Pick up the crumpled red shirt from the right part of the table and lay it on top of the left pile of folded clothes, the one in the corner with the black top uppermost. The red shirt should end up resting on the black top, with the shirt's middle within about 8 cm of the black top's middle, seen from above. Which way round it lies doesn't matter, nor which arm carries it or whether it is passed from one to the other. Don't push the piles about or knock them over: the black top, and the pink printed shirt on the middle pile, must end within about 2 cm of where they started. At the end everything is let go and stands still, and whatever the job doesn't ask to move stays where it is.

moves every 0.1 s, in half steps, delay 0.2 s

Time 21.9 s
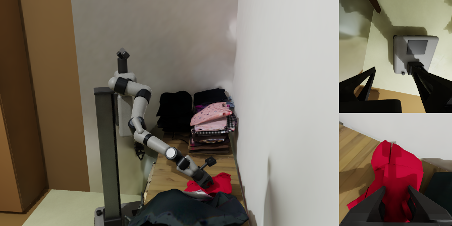C520 R553709566567569526538497408038e457652614 L444786778506600501526499403089e387680759

R497394518503494497490
R499398520503494497490
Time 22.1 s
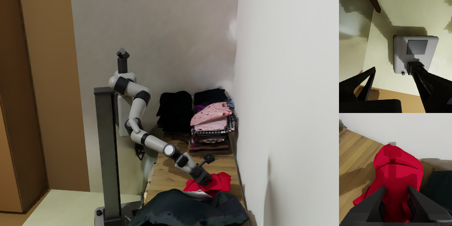C520 R552701566568568527538498407038e453652614 L444786778506600501526499403089e387680759

R497400520503494495490
R494404521503496495490
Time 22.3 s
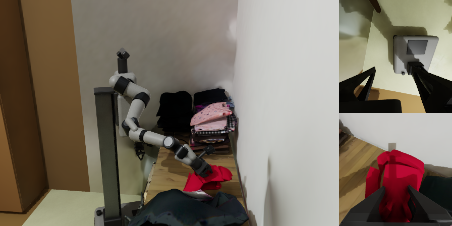C520 R552689568569566528539498408037e450651613 L444786778506600501526499403089e387680759

R495420517503496497490
R500438516502494499490
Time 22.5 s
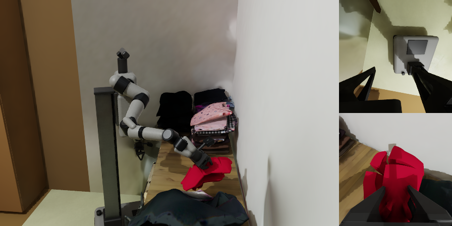C520 R552680569571565529539498408037e448650612 L444786778506600501526499403089e387680759

R499470512
R500486508
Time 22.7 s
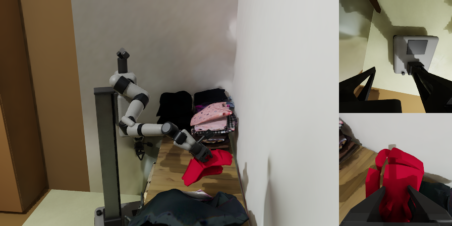C520 R552674570571564530540498408037e448649612 L444786778506600501526499403089e387680759

R498496506
R498496506
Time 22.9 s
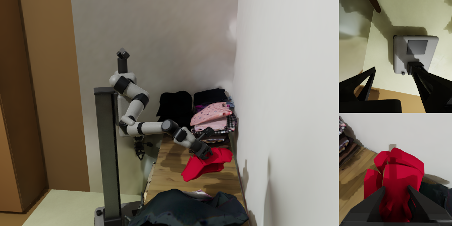C520 R552672570571564530541498409037e448648611 L444786778506600501526499403089e387680759

R498496506
R498496506
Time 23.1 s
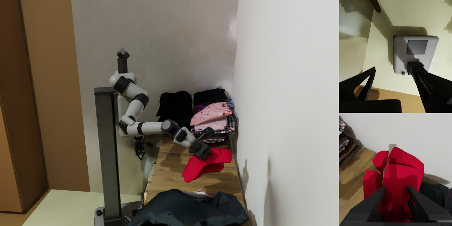C520 R552673570571564530541498409037e448648611 L444786778506600501526499403089e387680759

R499496504
R499494502
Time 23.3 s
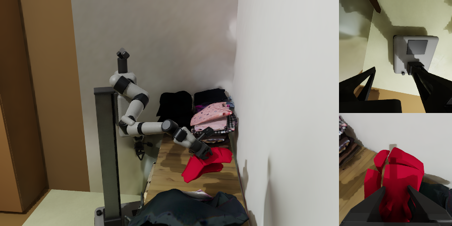C520 R552673571570564531541498409037e448648611 L444786778506600501526499403089e387680759

R501494502
R501494502
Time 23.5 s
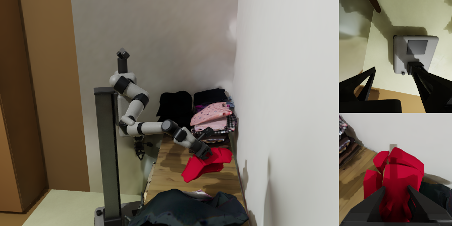C520 R552673571570564531541499409037e448648611 L444786778506600501526499403089e387680759

R500496500
hold
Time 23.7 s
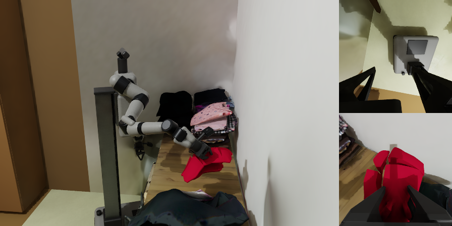C520 R552672571570564531541499409037e448648611 L444786778506600501526499403089e387680759

hold
hold
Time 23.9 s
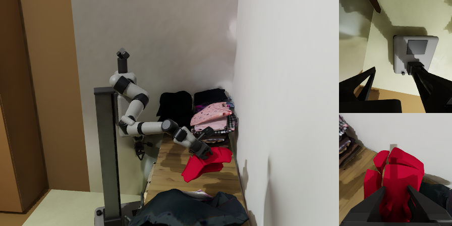C520 R552672571570564531542499409037e448648611 L444786778506600501526499403089e387680759

R501486513502500499490
R502474525503498497490
R503458544504496493490
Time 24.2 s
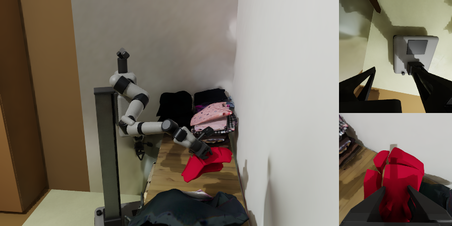C520 R552672572570564531541499409037e447648611 L444786778506600501526499403089e387680759

R502452556504496491490
R502440571506494491490
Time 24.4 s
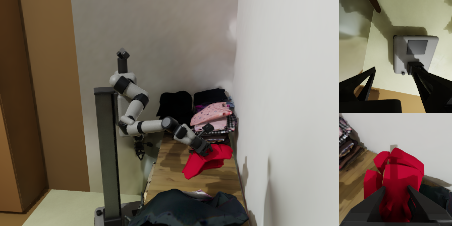C520 R553666576571562533543498410037e446649612 L444786778506600501526499403089e387680759

R502432579507494489490
R505422582507494487490
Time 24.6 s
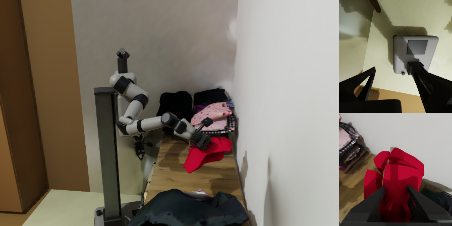C520 R553661584572559537545500411037e445650612 L444786778506600501526499403089e387680759

R505424582507494487490
R506420578507496487490
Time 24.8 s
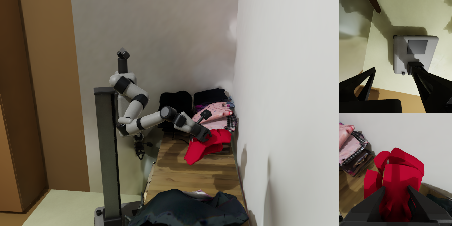C520 R553653593573555541549501413037e444651613 L444786778506600501526499403089e387680759

R508412581506496485490
R510412581506496485490
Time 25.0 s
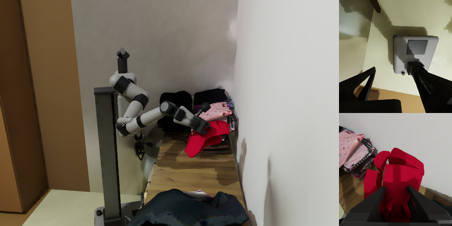C520 R553646602574551545551501414037e444651614 L444786778506600501526499403089e387680759

R510414579506496485490
R510414581506494485490
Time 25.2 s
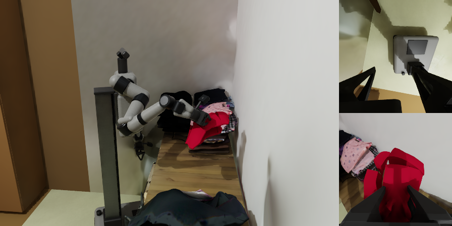C520 R554637611575547548553501415037e446652614 L444786778506600501526499403089e387680759

R509414583506492485490
R510422589508490486490
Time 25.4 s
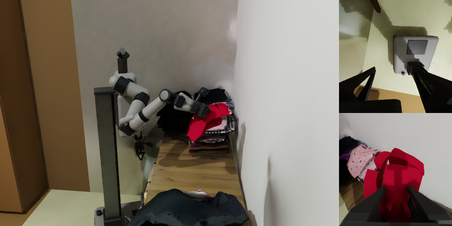C520 R554630620575542551556501417037e449652615 L444786778506600501526499403089e387680759

R513432594507488487490
R515444601506484491490
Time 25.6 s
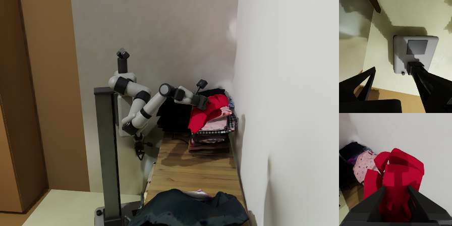C520 R555621629575537555559500419037e453651615 L444786778506600501526499403089e387680759

R514444603506482491490
R515452609506478491490
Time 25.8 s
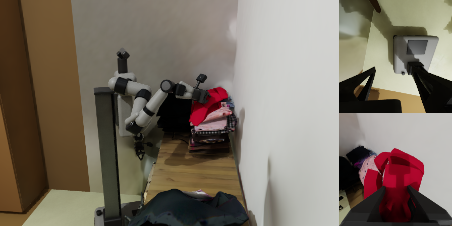C520 R556616640572534560564500423037e458651616 L444786778506600501526499403089e387680759

R515460609506478491490
R517470610506476493490
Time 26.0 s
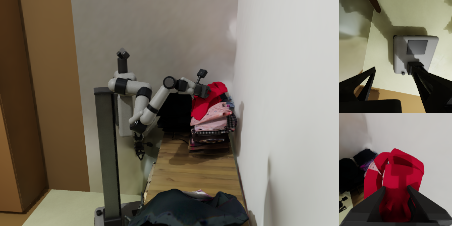C520 R557612652567531567570501429037e463650617 L444786778506600501526499403089e387680759

R518474612504474493490
R518476614504472493490
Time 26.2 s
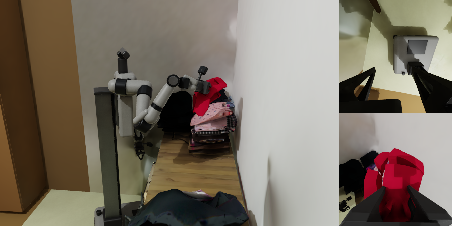C520 R558611663561530573576502436037e468649619 L444786778506600501526499403089e387680759

R517476616504472493490
R518478614504476491490
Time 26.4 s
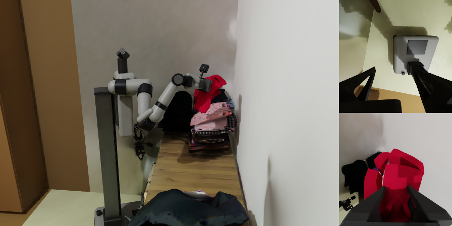C520 R560610675553528580583502444037e473647620 L444786778506600501526499403089e387680759

R518478612506480493490
R521480611506484493490
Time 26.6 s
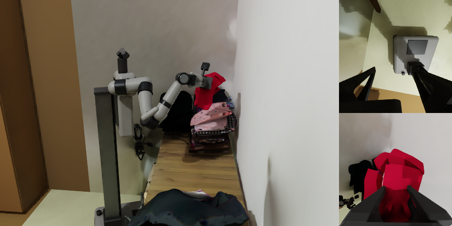C520 R561610688545527585588501453037e477645622 L444786778506600501526499403089e387680759

R523476609504488493490
R525478608504492493490e551470534
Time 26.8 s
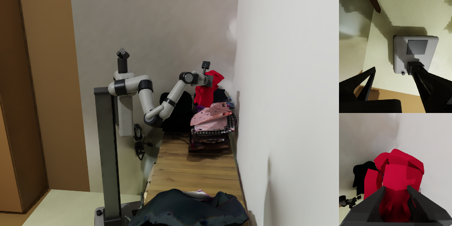C520 R561610700538525589592501460037e482644625 L444786778506600501526499403089e387680759

R522476611504492493490e551470542
R523478609504496493490
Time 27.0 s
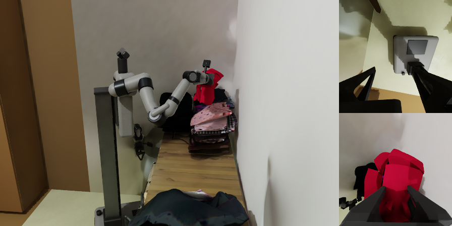C520 R563610711534524591593501464037e487641628 L444786778506600501526499403089e387680759

R524478612506500493490
R523478618505502495490
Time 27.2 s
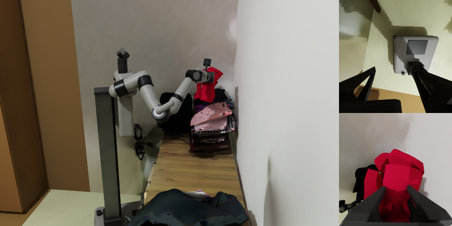C520 R565610722532523592594500467037e492639633 L444786778506600501526499403089e387680759

R521480617503504495490
R519478619503504495490
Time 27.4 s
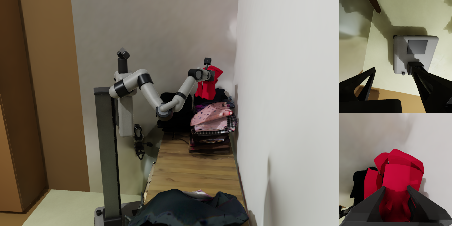C520 R567610734532523592594501466037e497639640 L444786778506600501526499403089e387680759

R518482621503504495490
R518486621503506497490
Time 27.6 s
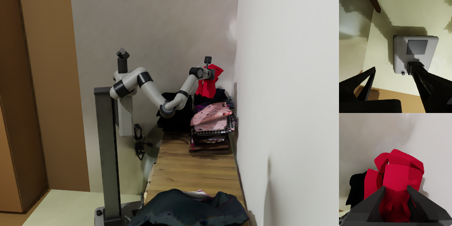C520 R569610746534522592594500465037e501638648 L444786778506600501526499403089e387680759

R518486622501508496490
R515486624501508496490
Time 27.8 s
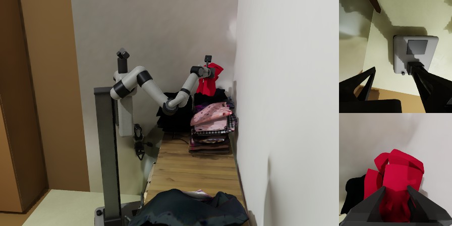C520 R571610757535522591593500464037e504636657 L444786778506600501526499403089e387680759

R513486625501510496490
R513492623499512498490
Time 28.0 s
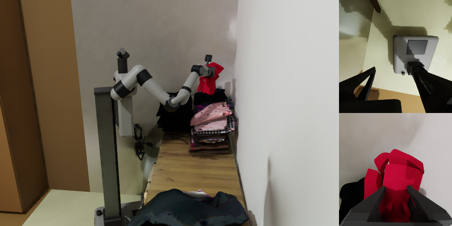C520 R573611769538522590592500461037e506634667 L444786778506600501526499403089e387680759

R511496625499512498490
R507508622496512499490
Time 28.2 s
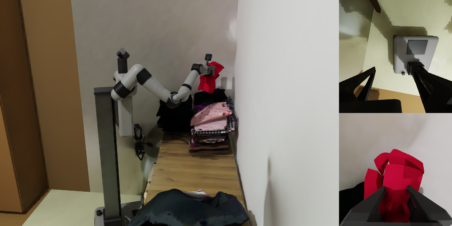C520 R576612780542523588590500457037e506632677 L444786778506600501526499403089e387680759

R504520619494514500490
R500540595489514501490
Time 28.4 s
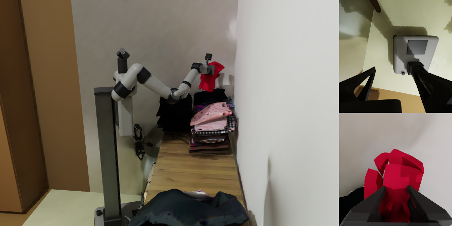C520 R578615791546525585588501452037e506628687 L444786778506600501526499403089e387680759

R495552573487510503490
R498560541486508505490
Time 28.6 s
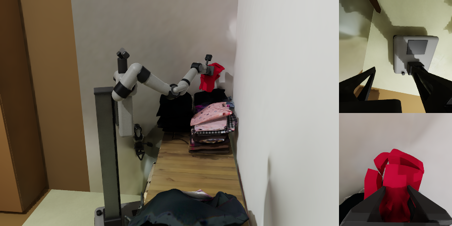C520 R579620801550529582585501448037e504625696 L444786778506600501526499403089e387680759

R497558518489508503490
R498550508489508501490
